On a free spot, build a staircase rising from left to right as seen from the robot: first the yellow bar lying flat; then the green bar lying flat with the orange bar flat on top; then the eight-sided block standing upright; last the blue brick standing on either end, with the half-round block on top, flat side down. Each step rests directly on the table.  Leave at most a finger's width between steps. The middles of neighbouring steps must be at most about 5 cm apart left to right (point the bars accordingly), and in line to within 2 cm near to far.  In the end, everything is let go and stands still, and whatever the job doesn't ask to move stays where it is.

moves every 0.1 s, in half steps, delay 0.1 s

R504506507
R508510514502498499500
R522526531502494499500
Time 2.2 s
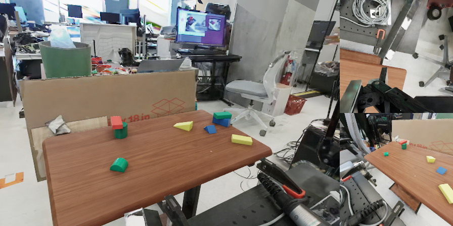C524 R501492307497597475432479430084e592402247

R534538550504492501500
R544552568506488500500
R550558577506488500500
R551560579506486500500
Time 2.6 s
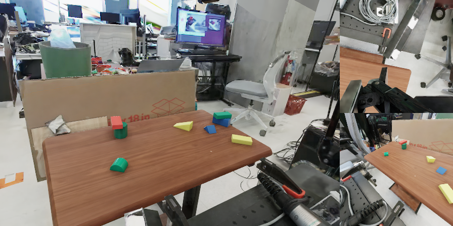C524 R505496313498597475434480427084e591402249

R550560577508486500500
R550558577508486500475
R550558575508484500475
R550558575508484500478
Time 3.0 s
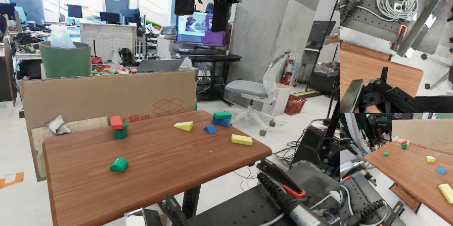C524 R512505323499597478438482423077e588401252

R550558577508484500488
R550558577508486500500
R550558577507486502500
R550558577507486502500
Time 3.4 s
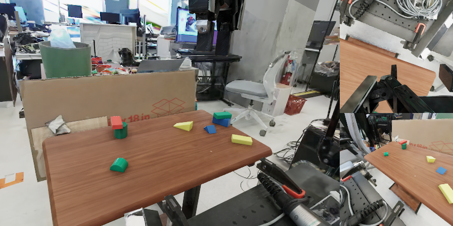C524 R518513333500598481443484419060e585401257

R552558576506484500500
R552560574508484500500
R550560575508484500500
R550560575508484500500
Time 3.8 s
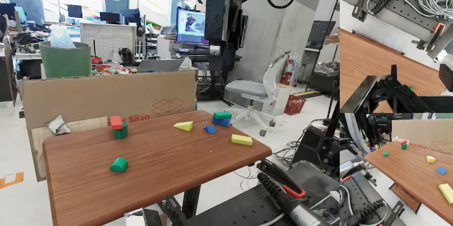C524 R525521343500599483448486416060e581401264

R550558575508484500500
R550558577508484500500
R551558579506486500500
R552556580506486500500
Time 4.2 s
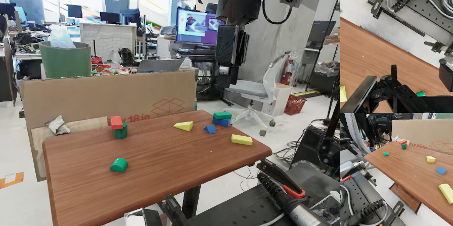C524 R532530352501599486453488412060e578401271

R550556583506484500500
R550558583508484498500
R548558584508484498500
R548558584508484498500
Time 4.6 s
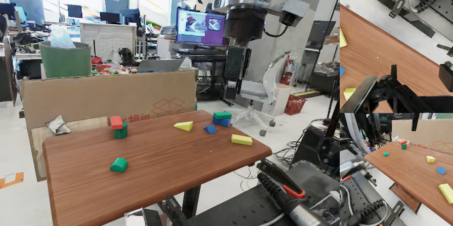C524 R539538362501599489458490410060e574403280

R548560584506484500500
R550560583506484500500
R548560582506486500500
R545560580507486502500
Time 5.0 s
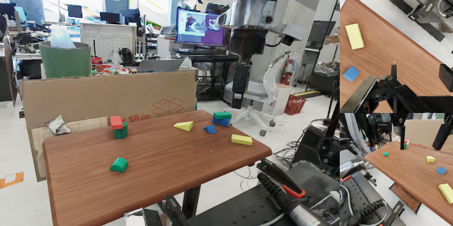C524 R546547372502600492465493407060e570407289

R543562581505488503500
R541562581506488505500
R543564581506488505500
R543564581506488505500
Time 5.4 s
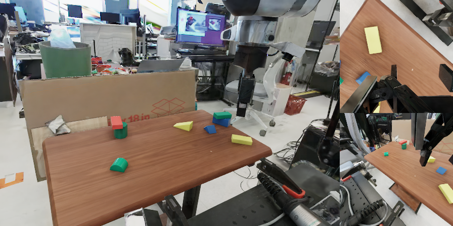C524 R553555382502600494470495405060e568412299

R540564578506488505500
R524548560505490503500
R518544553505490503500
R513538548506492505500
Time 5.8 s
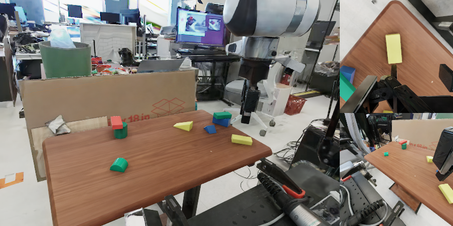C524 R560564390502600496474497403060e567418308

R511534545506492505500
R512528538504494505500
R510526534504494505500
R507524531504496505500
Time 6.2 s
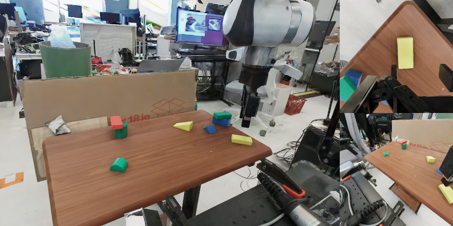C524 R562568394502600497477498403060e566421313

R504520528504496505500
R504520526503496503500
R503518524503496503500
R500514521503496503500
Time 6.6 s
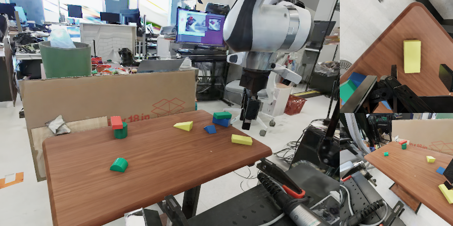C524 R563571397502600498479498402060e567424315

R501514518504496505500
R501516516504496505500
R500512515504498505500
R500508513
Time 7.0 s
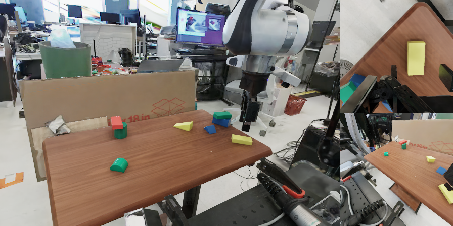C524 R564573398502600498480499402060e567425317

R497504511
R495502512
R495500512
R498500509
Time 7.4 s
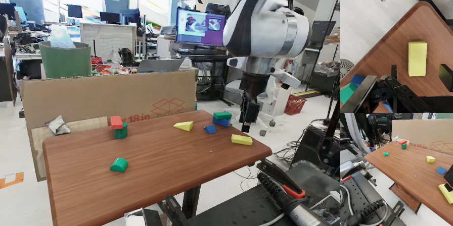C524 R564574398501600499480499402060e567426317

R500502506
hold
hold
hold
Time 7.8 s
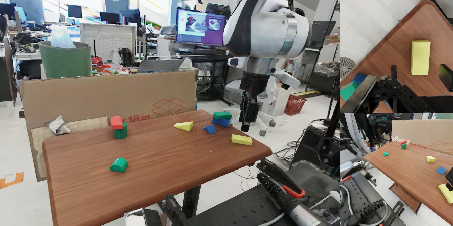C524 R564574399500600500480500402060e568426318

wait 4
R500516494
R497532489
R497546484500498500500
R499554482
R501550483
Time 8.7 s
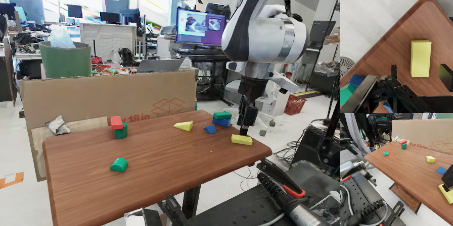C524 R563578399500600500481500402060e567428320

R504540484
R503526489
R502516491
R500508494
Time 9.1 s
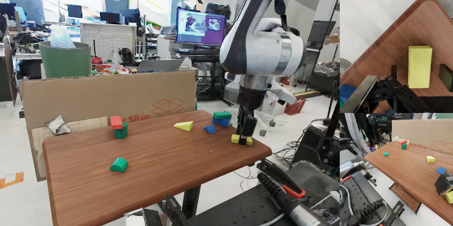C524 R563584397500600500481500402060e567431323

R501504496
R501502496
R503502495
R501502496
R501500496
R501500496500500500460
